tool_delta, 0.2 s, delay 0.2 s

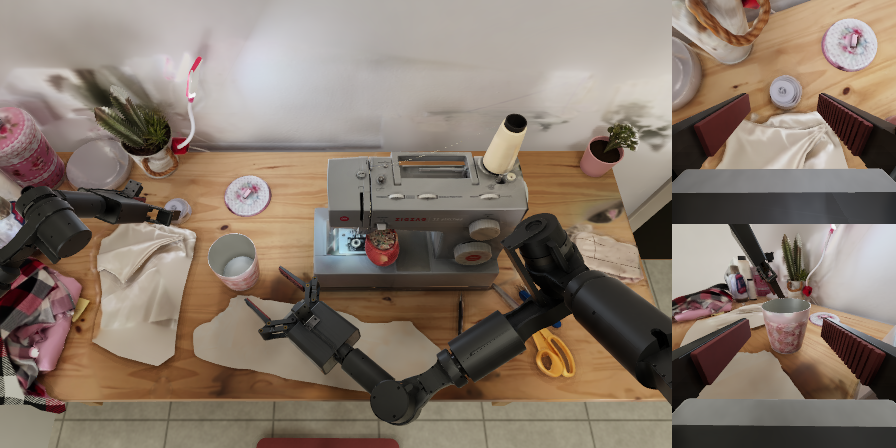R -144 939 357, -71 22 67, 68 0 73, 84. L -396 977 554, 19 87 46, 93 0 -38, 81. Camera 1050, 0 88 47, 100 0 0

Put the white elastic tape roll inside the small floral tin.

R500500500500500500501 L499501542500501500501
